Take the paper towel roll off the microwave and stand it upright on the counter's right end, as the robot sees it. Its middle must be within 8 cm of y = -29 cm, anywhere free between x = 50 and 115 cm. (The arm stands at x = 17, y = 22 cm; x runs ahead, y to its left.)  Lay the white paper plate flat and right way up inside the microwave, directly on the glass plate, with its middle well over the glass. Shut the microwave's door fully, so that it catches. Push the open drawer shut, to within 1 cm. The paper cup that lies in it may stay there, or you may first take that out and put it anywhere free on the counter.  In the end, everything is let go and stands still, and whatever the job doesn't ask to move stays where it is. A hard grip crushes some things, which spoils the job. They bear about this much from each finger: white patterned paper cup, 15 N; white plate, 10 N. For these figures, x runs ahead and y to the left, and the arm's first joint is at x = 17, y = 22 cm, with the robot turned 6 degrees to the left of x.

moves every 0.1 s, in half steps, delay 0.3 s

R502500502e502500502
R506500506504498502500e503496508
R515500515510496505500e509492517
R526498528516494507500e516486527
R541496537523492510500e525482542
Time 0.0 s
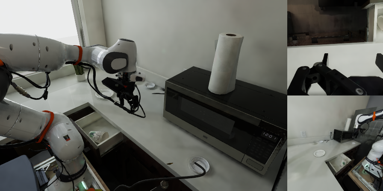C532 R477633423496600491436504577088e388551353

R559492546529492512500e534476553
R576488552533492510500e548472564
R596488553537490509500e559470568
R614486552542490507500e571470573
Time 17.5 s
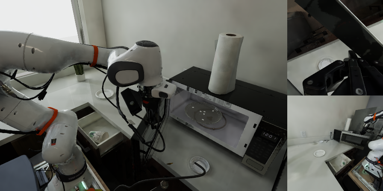C532 R509623381510600501468502595000e383550366

R447442542506506502500
R473396534508506503500
R500358524508506501500
R500340534508506499500
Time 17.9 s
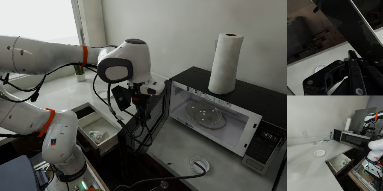C532 R497622385507600498467505594000e374554366

R487340547508506501500
R463354569508506503500
R444366582508504503500
R459404565508504503500
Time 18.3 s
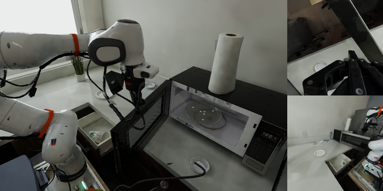C532 R492606388508600498467505594000e371556366

R481438541508504501500
R500464522508506503500
R511478513510506503500
R513480513510506503500
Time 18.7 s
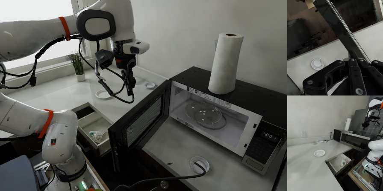C532 R484590397508600497467505594000e370557367

R513480513510504503500
R513480509508504503500
R512486505506502502500
R508492503
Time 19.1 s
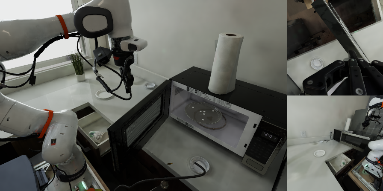C532 R483589399508600498468504595000e369557368

R502496502
hold
hold
R496502500
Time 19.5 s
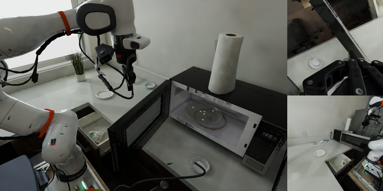C532 R485587399507600501469501595000e371556368

R496502500
R496502500
R496502500
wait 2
R498504500
R498504500
R500506500
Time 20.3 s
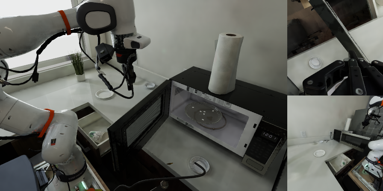C532 R485586399507600501469501595000e372556368

R500506500
R500504500
hold
hold
hold
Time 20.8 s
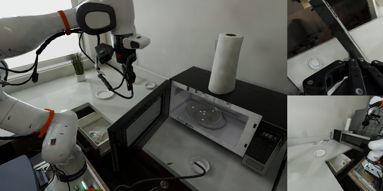C532 R484586399507600501469501595000e372556368

hold
R504502504e502500498
R505510510e507498492
R510520523e511494483
R517532537498500498500e520490469
R522544554e531486458
R525558566496500498500e546482449
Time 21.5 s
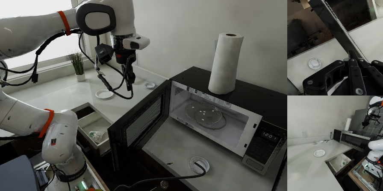C532 R484587400506600501468501595000e372556367

R524570578494498498500e558478444
R521582592494498498500e570476441
R510594607494496498500e580474442
R497602620494494496500e590474446
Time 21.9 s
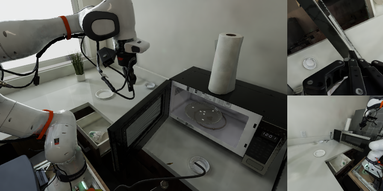C532 R485594409507600501467501595000e375555362

R478610631494492496500e598474453
R458618639494490494500e603476461
R436624642497488492500e608476472
R414628640499488492500e609478484
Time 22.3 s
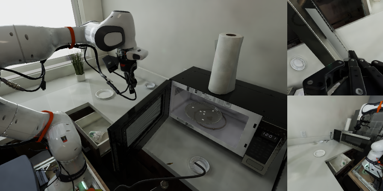C532 R484607426508600499464503593000e385552354

R390630634501486492500e608478498
R369632623501484492500e603480512
R350632609503482492500e598482525
R335630590505480492500e592482537
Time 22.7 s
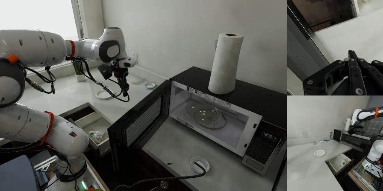C532 R474624446510599499459506591000e397549349

R324626569504478494500e581484546
R318622545506478496500e570486553
R318616523506478498500e558488558
R323608503506480500500e548490560
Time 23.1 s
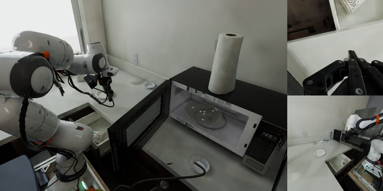C532 R449643464514599501450506587000e412546351

R333600486506480500500e538490561
R346590471506480502500e528492560
R363582460504482502500e518494555
R381572455504484504500e510494551
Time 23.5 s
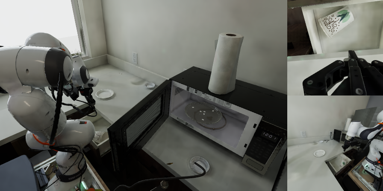C532 R415663468514599506439504579000e421545359

R403560457502486504500e507496547
R425550460502488502500e503496540
R446538470502492502500e500498532
R467526482e498498524
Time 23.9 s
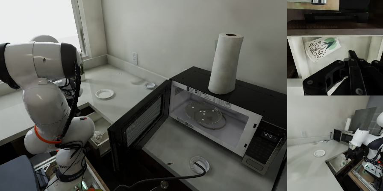C532 R392675461511599509431501573000e424544366

R484514495e499498516
R498508504
R501504508
R503504508
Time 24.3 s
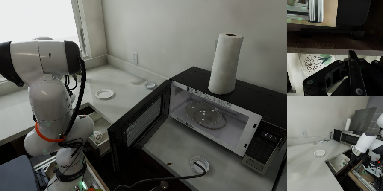C532 R383681455510599510428500569000e425543369

R503504508
R503504508
R504504506
R502502504
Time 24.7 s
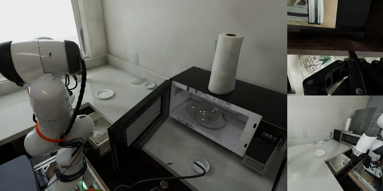C532 R383681455509599510428500570000e425543370

hold
hold
hold
hold
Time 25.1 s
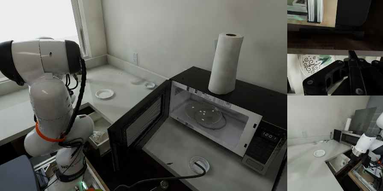C532 R383681455509599510428500570000e425543370

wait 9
R498530498502500498500
R496560496502500496500
R496588494504502494500
R499578490
R501586490
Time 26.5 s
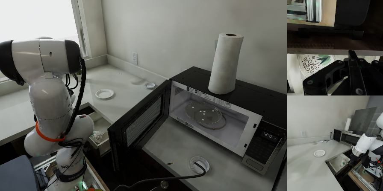C532 R383682456510599512428499569000e423543372

R500588494500502498500
R500584498
R506592506502502498500
R509596515502502498500
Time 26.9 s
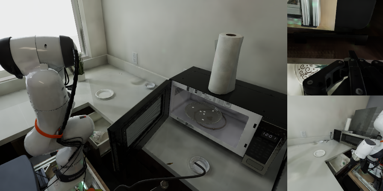C532 R382693455512598513428499570000e416543383

R527576536507504492500
R546554554511504489500
R550532562513504487500
R557516566515504485500
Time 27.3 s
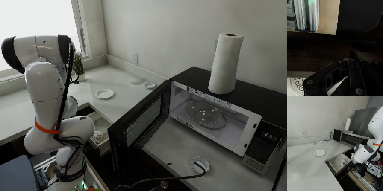C532 R384704455515597516428499569000e409546397

R571506577519506481500
R576502580520504479500
R582500584520504477500
R584500586522504476500
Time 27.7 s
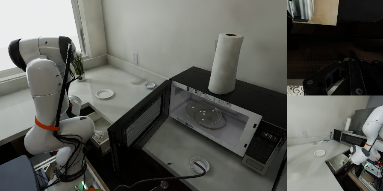C532 R390710462521595522429499570000e406550407

R578500580520504477500
R578500580522504478500
R578500582522504478500
R575500578520504477500
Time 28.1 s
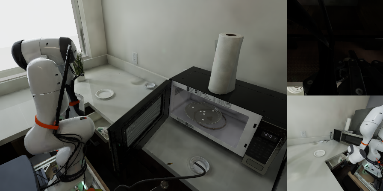C532 R400710472530590531430499571000e405551410

R569498573515504481500
R561498565511502487500
R554498556509502491500
R547498546507502492500
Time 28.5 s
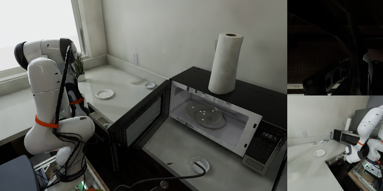C532 R410711481539583539431499572000e404554414

R541498537504502494500
R536498533
R532498528
R530498526e525506514
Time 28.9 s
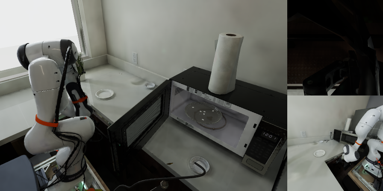C532 R416711488543580542431500572000e403556418

R528498524e527504512
R528498524
R526498522
R523498518
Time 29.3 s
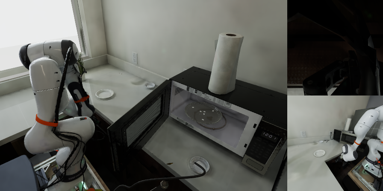C532 R419711491544579542431499573000e404557419

R517498511
R513498509
R512498507
R512498507
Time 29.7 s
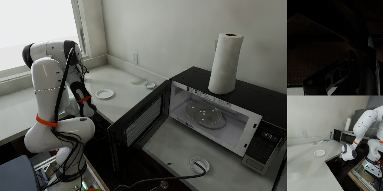C532 R421711493544579542432499573000e406557420

R510498505
R510498505
R506498502
R504500500
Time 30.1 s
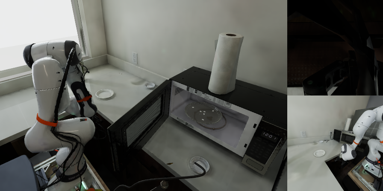C532 R421711493544579542432499573000e406557421

hold
hold
hold
hold
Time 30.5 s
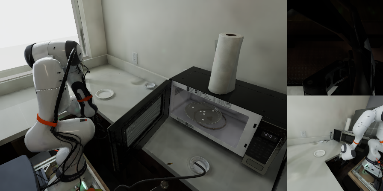C532 R422711494544579542431500572000e407557420

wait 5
R483488481498498502500
R463478461494496506500
R446468444491494509500
R433436433487492517500
R423406426482490525500
R438374441478488530500
R457352459478488532500
R476342472479490535500
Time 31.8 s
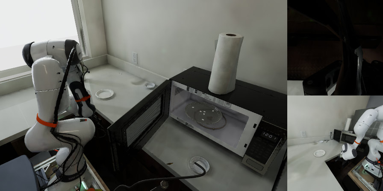C532 R418707491542581540429502570000e409554416

R481340481479488537500e566456316
R479338482479488539500e565470322
R477338484479486539500e568482337
R474380478484488531500e555492374
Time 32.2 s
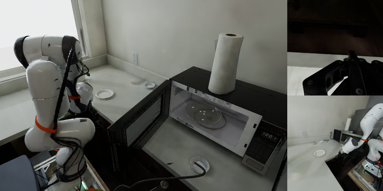C532 R416689490533589532427503568000e415546398

R464424475490490523500
R462466475497492516500
R462496477497496512500
R464508477497498510500
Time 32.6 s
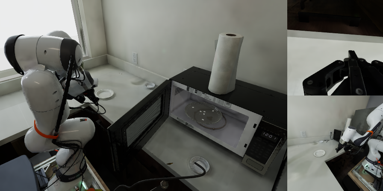C532 R418669492521595525424499565000e421543381

R465508479497500510500
R467506482497500510500
R473502486499500508500
R483500491
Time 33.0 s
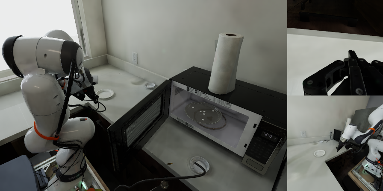C532 R417666491518595524423498564000e423543376

R492496495
R498496498
hold
hold
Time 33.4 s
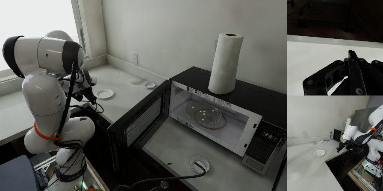C532 R413667489515596523423497564000e424543376

hold
hold
hold
hold
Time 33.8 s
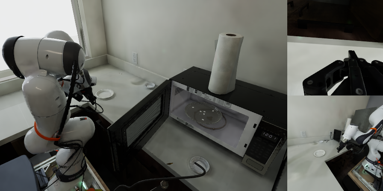C532 R413666488514596524423496564000e425543375

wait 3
R502502506e498500506
R501500512500498500500e493500512
R502498524498496502500e489498519
R503496538498494504500e482498531
R508492557498492504500e475500546
R511492573498490504500e468500560
R512494587500488506500e463502573
R509498597499486508500e460504583
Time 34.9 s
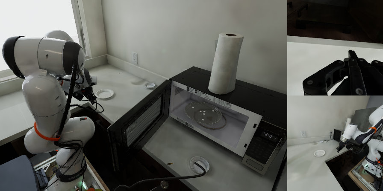C532 R413665490511597523422494562000e424543376

R508502607501486508500e461508593
R506504615501484510500e465514602
R503508621503482510500e468518606
R501512624507480513500e472524610
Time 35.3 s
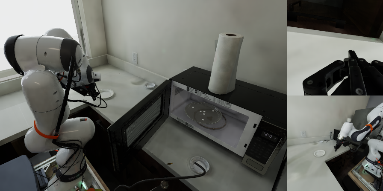C532 R413663499504597524419490557000e421543382

R501516628509480513500e476530611
R501522628511480515500e484534611
R503524629513482515500e490538610
R503526627515482515500e496542606
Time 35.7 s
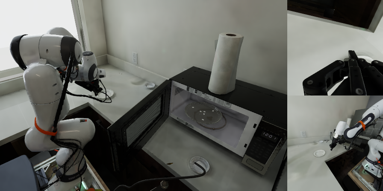C532 R414662514494596526415482549000e417545394

R503528623517484515500e503546602
R504528617519486513500e507546595
R504528609519488513500e510546587
R503528598519490511500e512546579
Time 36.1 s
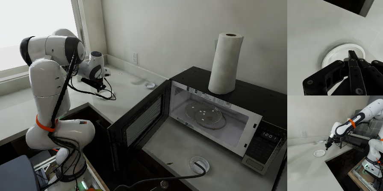C532 R414664529483593532413471539000e416549406

R504526588517492511500e513542569
R504522577515494509500e514538559
R503518562512494507500e512532549
R502514548510496505500e511526537
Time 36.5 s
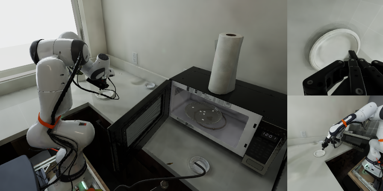C532 R415667542475589539413462531000e416554416

R499510536506498504500e508520527
R498508526
R497506520
R497506516
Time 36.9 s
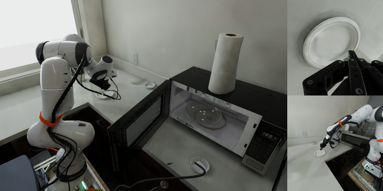C532 R416669548471586543413458526000e417557421

R497506516
R497506516
R499506514
R499506510
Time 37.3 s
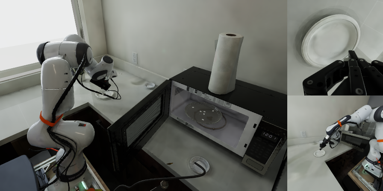C532 R416669549471585544413457525000e418558422

R500504506
R500500502
hold
R500496498
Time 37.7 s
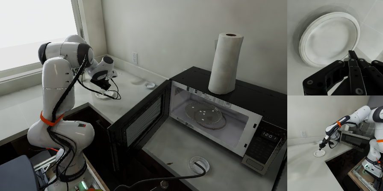C532 R415670551470585544414456525000e418559424

R500498496
R500498496
R500498496
R500498496
R500498496
R500498496
R498528496
R498558496
R500574496
R494582494
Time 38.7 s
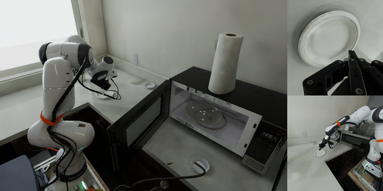C532 R415670552470584544414456525000e418560425

R490578493
R463554483498502502500
R440532474495504508500
R436514469493502508500
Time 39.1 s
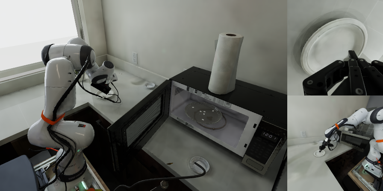C532 R415679551469584544414455525000e419562428

R431504461493502510500
R427500453491504509500
R432496449491506509500
R428494439489506511500
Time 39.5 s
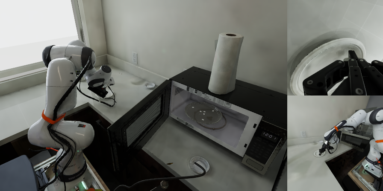C532 R407685548466584543416453526000e418564430

R427494432489508513500
R435494433489506511500
R437494427489506511500
R436494421489506513500
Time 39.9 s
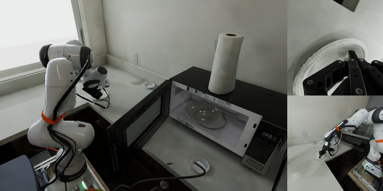C532 R396685543461583540419448528000e416562428

R443492424489506513500
R442492420489506513500
R440492415489504513500
R446492422489502511500
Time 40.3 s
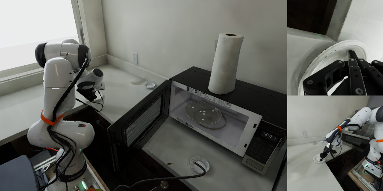C532 R386685535456582538424444533000e415560425

R442492418489502513500
R438492415489502513500
R447492426491500513500
R451490432493498510500
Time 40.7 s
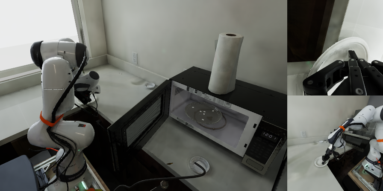C532 R377685526452580535428441537000e413557421

R456490439496498506500
R475462458
R494434477
R530428480503504508500
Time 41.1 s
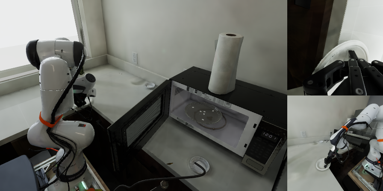C532 R370686518448579533432439540000e412555418

R560434470509508517500
R573454461509510521500
R586474454512510525500
R588484450514512527500
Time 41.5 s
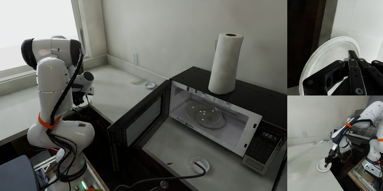C532 R368679516446577535434436539000e412552413

R584490452516512527500
R559490460513508521500
R545496463515510521514
R533498466516510521514
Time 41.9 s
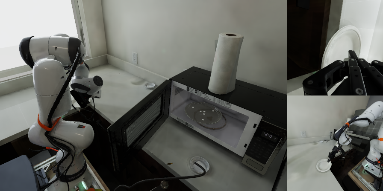C532 R381676512441568543444427539000e415549406

R526502468516512523512
R526502472513510519500
R522506478513510517520
R515508481511510515520
